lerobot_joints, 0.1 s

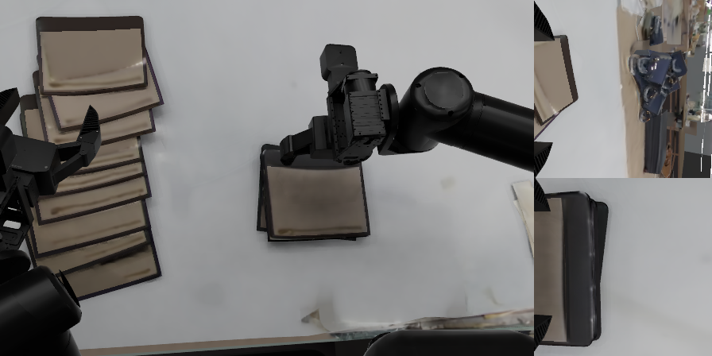R joints 90 -148 -82 -98 -170 24 -78, 422 -58 63, 2 0 -100, 0 -100 0, 94. L joints 0 9 29 -147 -2 70 -46, 472 338 196, 93 -24 -29, -24 -97 3, 94. Camera 151 198 863, 28 -20 -94, -6 -98 19
{"right_j1.pos": 90.4, "right_j2.pos": -147.7, "right_j3.pos": -82.4, "right_j4.pos": -97.5, "right_j5.pos": -169.6, "right_j6.pos": 24.1, "right_j7.pos": -77.6, "right_grip.pos": 100, "left_j1.pos": -0.3, "left_j2.pos": 9.4, "left_j3.pos": 28.7, "left_j4.pos": -146.8, "left_j5.pos": -2.2, "left_j6.pos": 70.3, "left_j7.pos": -45.5, "left_grip.pos": 100}

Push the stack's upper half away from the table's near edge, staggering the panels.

{"right_j1.pos": 90.5, "right_j2.pos": -146.1, "right_j3.pos": -82.3, "right_j4.pos": -102.1, "right_j5.pos": -169.6, "right_j6.pos": 21.2, "right_j7.pos": -78.2, "right_grip.pos": 100, "left_j1.pos": -0.3, "left_j2.pos": 9.4, "left_j3.pos": 28.7, "left_j4.pos": -146.8, "left_j5.pos": -2.2, "left_j6.pos": 70.3, "left_j7.pos": -45.5, "left_grip.pos": 100}
